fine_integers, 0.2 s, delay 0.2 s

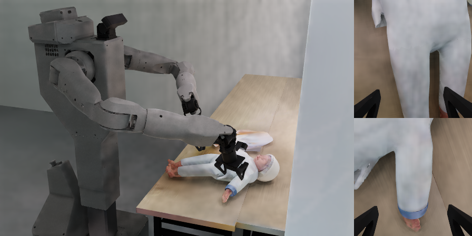R 754 -183 104, 13 32 -94, 93 -37 0, 79. L 561 9 112, 37 -30 -88, 1 -95 33, 75. Base. Head 0 52. Camera 1010 -1623 881, -31 89 -34, 94 33 0
75360,-18311,10392,-24131,-16372,-4308,7939,56143,925,11245,27646,1019,5335,7462,0,0,0,0,9067

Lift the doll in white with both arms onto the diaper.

75870,-16286,6519,-23878,-16643,-4121,7877,57695,-351,7527,27726,921,5297,7604,-24,16,-2,0,9072
